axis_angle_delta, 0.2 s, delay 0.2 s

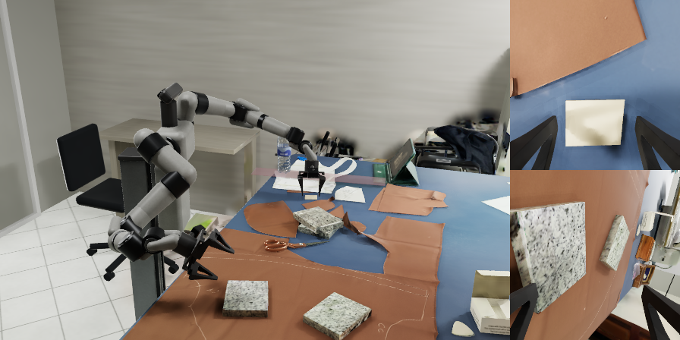R 301 -566 112, 86 6 -50, 50 3 86, 90. L 558 158 21, 0 -30 -95, -100 -3 1, 64. Base. Camera 484 -1689 793, -8 94 -34, 100 8 0

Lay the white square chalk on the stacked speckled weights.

right rotation: -0.94 0.12 0.33 0.1
left position: 0.0 0.0 -0.8; rotation: 0.63 -0.76 0.15 0.1; gripper: 6.5
base: 0.0 0.0 0.0
